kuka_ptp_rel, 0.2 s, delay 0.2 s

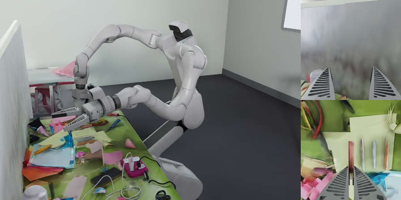R joints 41 -10 -148 -68 1 35 35, 451 -113 67, 15 -1 -99, 6 100 0, 10. L joints 55 2 -14 -116 -3 48 -1, 609 391 329, 98 19 -11, 20 -98 8, 119. Base. Camera 741 1530 821, -40 -85 -34, -91 42 0

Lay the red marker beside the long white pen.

R: PTP_REL {A1 -1.03, A2 0.39, A3 0.00, A4 1.36, A5 -1.09, A6 0.98, A7 -1.11}
R: GRIP(0.0)
